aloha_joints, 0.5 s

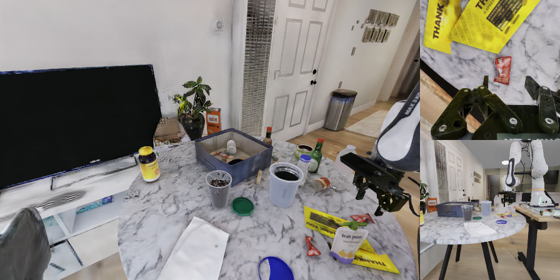R joints -14 11 -2 -168 26 179 86, 275 -124 69, -2 1 -100, 78 -62 -2, 64. Camera 334 529 529, 65 -61 -45, -70 -72 -3
[-0.248, 0.185, -0.040, -2.940, 0.449, 3.127, 1.495, 0.73]

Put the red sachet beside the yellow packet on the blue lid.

[-0.316, 0.216, 0.024, -2.938, 0.470, 3.154, 1.478, 0.73]
